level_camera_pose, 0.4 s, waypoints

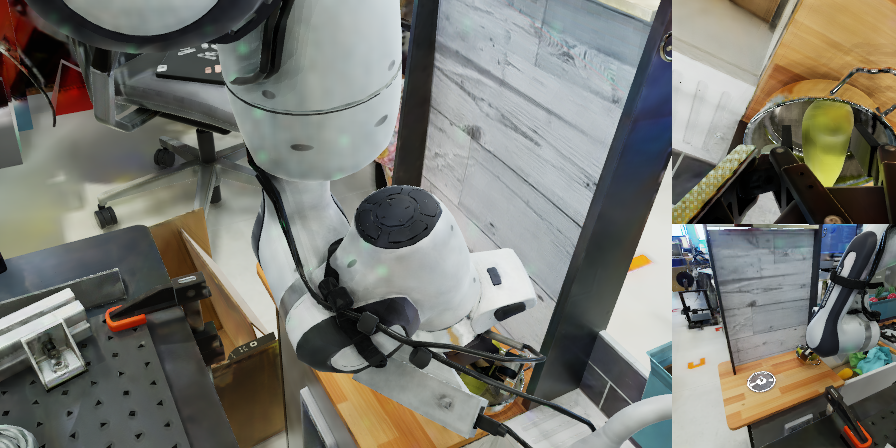R 171 622 504, 36 90 25, -78 14 61, 44. Camera 640, 0 61 79, 100 0 0
R543655376536590525422514561044

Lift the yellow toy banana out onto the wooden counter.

R543655376536590526422514562001
